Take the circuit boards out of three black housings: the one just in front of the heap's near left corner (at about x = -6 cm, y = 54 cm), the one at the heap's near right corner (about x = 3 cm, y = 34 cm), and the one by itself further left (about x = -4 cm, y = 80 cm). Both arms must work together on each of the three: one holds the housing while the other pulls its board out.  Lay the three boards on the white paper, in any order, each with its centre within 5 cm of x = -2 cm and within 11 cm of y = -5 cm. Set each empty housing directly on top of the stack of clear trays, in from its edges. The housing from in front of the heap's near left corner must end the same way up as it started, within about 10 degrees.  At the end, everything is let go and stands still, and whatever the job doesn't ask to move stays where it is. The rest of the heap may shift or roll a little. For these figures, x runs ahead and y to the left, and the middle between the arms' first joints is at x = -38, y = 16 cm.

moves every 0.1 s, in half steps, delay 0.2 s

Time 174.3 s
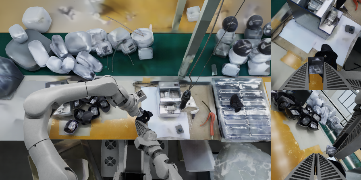C567 R504788320463547580548436560004e586742184 L506779332528596509554492416036e412666304

R557486475502512504497 Le506486500
R561486481502514504497 L504496504
R557490483500512504497
R559490487500510504497
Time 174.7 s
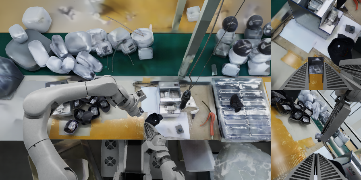C567 R518784317471544585555435553004e590732175 L506779332528596509554492416036e412665304

R564492489500510504497e492458458
R559494487498510504497e486460461
R562502489496508506497
R564500495496506506497
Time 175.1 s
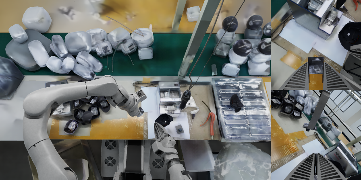C567 R532781316477543587560436547004e590723168 L506779332528596509554492416036e412665304

R562502493496506504497
R562504493496504504497 Le506488500
R566504495496504504497 Le506488500
R564504497498506504497 L502496504
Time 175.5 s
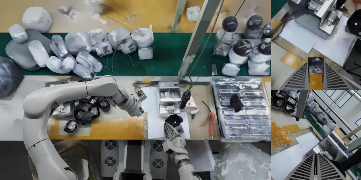C567 R546781316480543588564438545004e589717163 L506779332528596509554492416036e412665304

R564504497498506504497e473498481 L523504485508500496500
R568504499498504504497e469504483 L545512470514498491500
R568500501498506506497 L550516458514498489500
R566500501498506506497 L550524458508498492500
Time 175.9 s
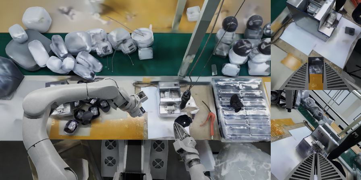C567 R560781316482544588567440544004e587715160 L509779332530594514554496416036e413664304

R568500501498506504497 L552528464506500494500
R566502499498506504497e480516497 L553530466506502494500
R566502499498504504497e476522499 L553534468504502496500
R570496505500506504497 L553540470502502496500
